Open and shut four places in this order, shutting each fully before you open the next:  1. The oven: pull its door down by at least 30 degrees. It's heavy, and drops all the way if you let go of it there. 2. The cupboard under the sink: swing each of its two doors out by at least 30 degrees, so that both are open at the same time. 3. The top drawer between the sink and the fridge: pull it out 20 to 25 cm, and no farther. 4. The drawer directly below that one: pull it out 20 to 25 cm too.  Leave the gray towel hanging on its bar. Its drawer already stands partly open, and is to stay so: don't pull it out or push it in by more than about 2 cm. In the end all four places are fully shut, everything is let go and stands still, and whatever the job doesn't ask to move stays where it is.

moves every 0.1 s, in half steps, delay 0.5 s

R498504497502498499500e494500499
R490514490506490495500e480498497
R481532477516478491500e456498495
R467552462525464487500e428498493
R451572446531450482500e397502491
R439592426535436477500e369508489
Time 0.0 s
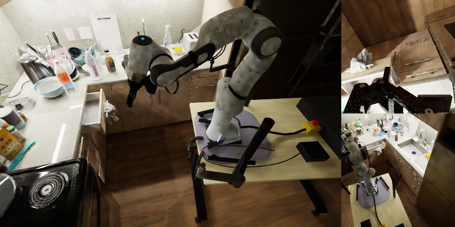C546 R447649417472595509489506401088e582564421

R429610406536424471500e344518490
R425628386535412470500e325532491
R424642365534404468500e312548493
R429650344528398467500e304566496
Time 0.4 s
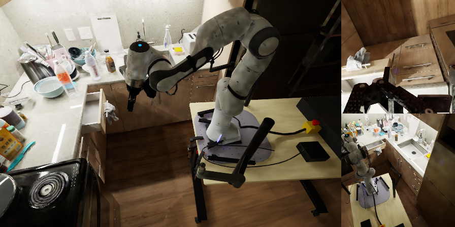C546 R446654413474596514500514401088e577564421

R436654324522394469500e302586503
R442650312513394471500e305606508
R450640302506396474500e313624512
R453626296498400480500e324640517
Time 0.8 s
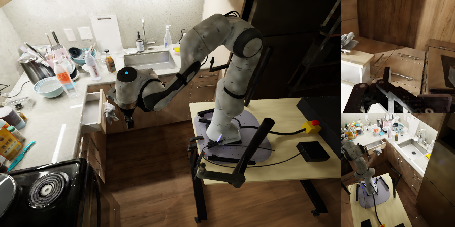C546 R439671399479595523540530413088e559566419

R456608297491406484500e339652520
R455588305485414489500e356662523
R451570320477426492500e374668525
R445552340475436496500e393670526
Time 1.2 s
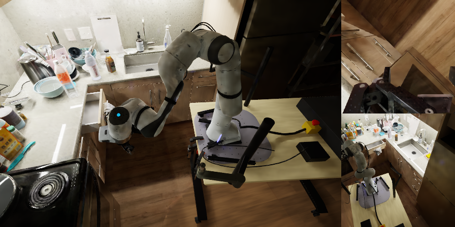C546 R434694371479595523583530453088e533577418

R438538364474446499500e412668525
R433530391474458502500e429660522
R432524416477468502500e445648520
R433522442480476502500e460632517
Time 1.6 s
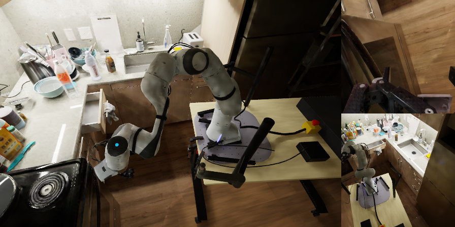C546 R432710339477597509597523498088e512595419

R439518460482482503500e472612513
R450516475487488502500e481590509
R462512488493492500500e489564505
R476506495497494500500e494538502
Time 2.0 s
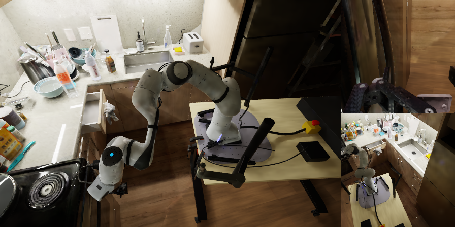C546 R425715318476596490594526523088e500616422

R486500501
R491496504
R492496506
R493496507
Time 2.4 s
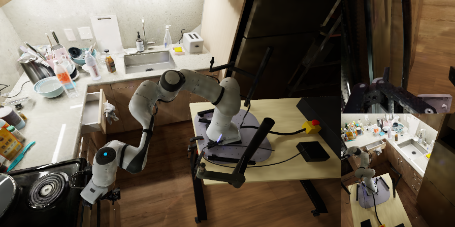C546 R418718311475594478591530529088e496631424

R493498507
R496500505
hold
hold
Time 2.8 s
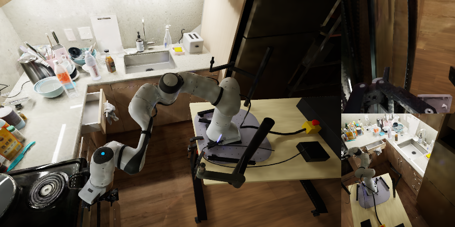C546 R416719310476594476591530529088e495635424

hold
hold
hold
hold
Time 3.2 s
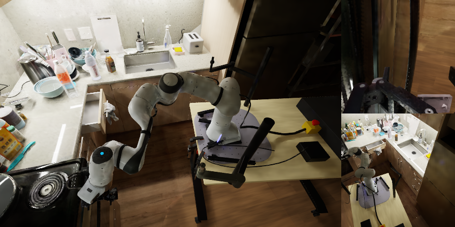C546 R415718311476594477590530531088e495635424

R489518488498500501461
R476536478497500502460
R473556473497500502463
R470572470497500502474
R473578470497500502484
R473576470497500502494
R480560475
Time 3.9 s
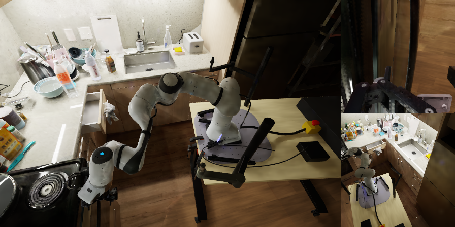C546 R415719311476594477590530531080e495636423

R485546479e505514462
R488524484496500505488e503500473
R491508487495500504488
R492496489497500502491
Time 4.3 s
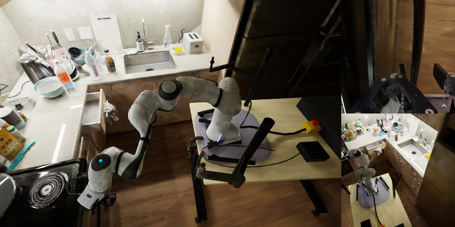C546 R413727309477595478590529531049e495642419

R493492490
R494492492
R496494491
R495494494
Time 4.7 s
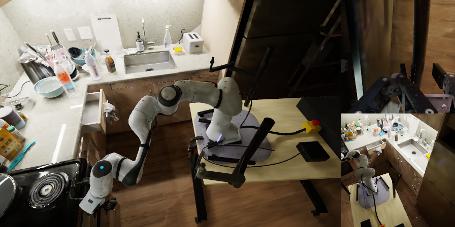C546 R412737307477595478590530531041e495647415

R496494498
R497494500
hold
R501498502500500500464
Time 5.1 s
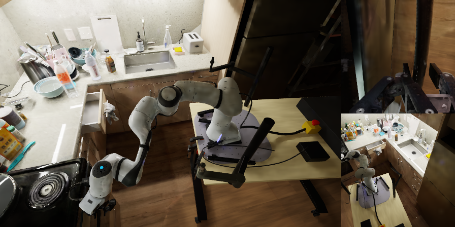C546 R411737306476594477590530531036e495647414

R504500502500500500464
R504504502499500498467
R504504499499500498478
R539508513503500493481e497476517
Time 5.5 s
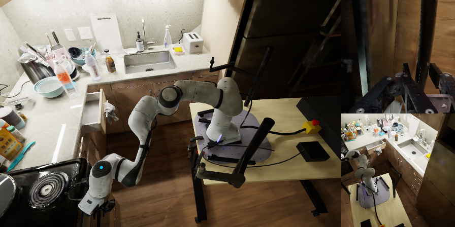C546 R411736306476594477590531531036e495646413

R578512525507500485481e497460534
R592512527507498483481
R602510532509498479490
R613512537511500475490
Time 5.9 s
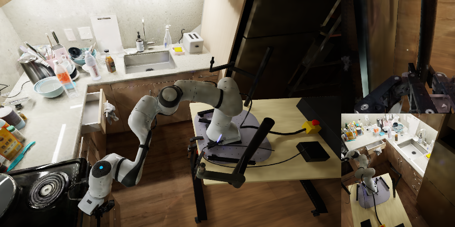C546 R411736306476594477590531531020e495645413

R622514542514502468490
R626516547516502468490
R624518551517502473490
R618518553514500482490
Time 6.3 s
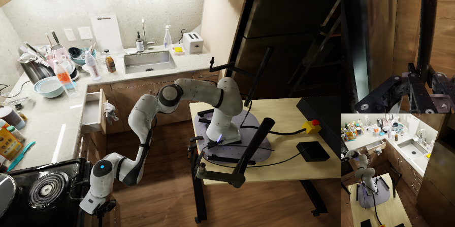C546 R413736306477594477590530531020e495643414

R610518553513500491490
R602518552510500500490
R592514549506500508490
R581514547502502513490
